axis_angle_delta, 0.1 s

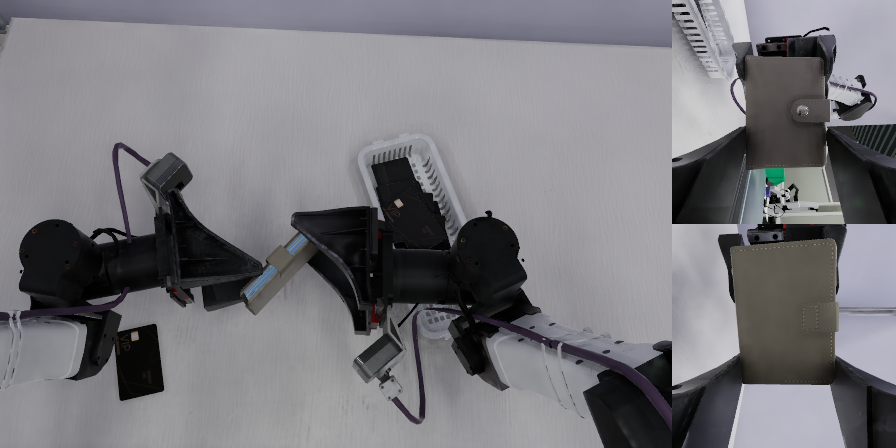R 365 42 150, -2 100 0, 1 0 100, 77. L 327 93 149, 24 -97 3, -3 2 100, 75. Camera 138 0 752, 38 2 -92, 5 -100 0

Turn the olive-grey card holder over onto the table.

right position: -0.6 0.0 -0.4; rotation: -0.06 0.30 0.95 1.5; gripper: 8.6
left position: 0.7 0.3 -0.4; rotation: 0.25 0.59 0.76 2.0; gripper: 6.3
